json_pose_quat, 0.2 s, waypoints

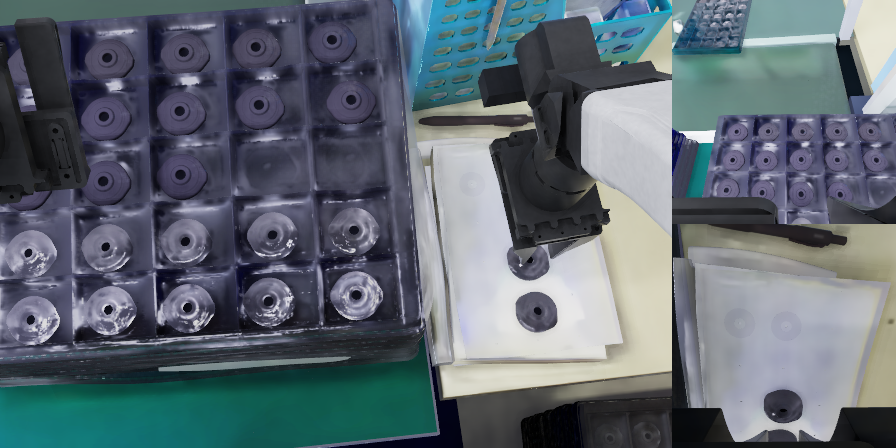R 276 -194 80, 3 0 -100, 6 -100 0, 26. L 337 211 334, 77 1 -64, -1 -100 -3, 73. Camera 97 19 848, 29 -3 -96, -11 -99 0
{"right": {"position": [0.276, -0.194, 0.080], "rotation": [0.000, 0.999, 0.030, 0.014], "gripper": 0.026}, "left": {"position": [0.337, 0.211, 0.334], "rotation": [0.010, -0.906, 0.009, -0.423], "gripper": 0.073}}

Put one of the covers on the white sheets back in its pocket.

{"right": {"position": [0.278, -0.195, 0.060], "rotation": [0.000, 1.000, 0.028, 0.013]}, "left": {"position": [0.337, 0.211, 0.333]}}
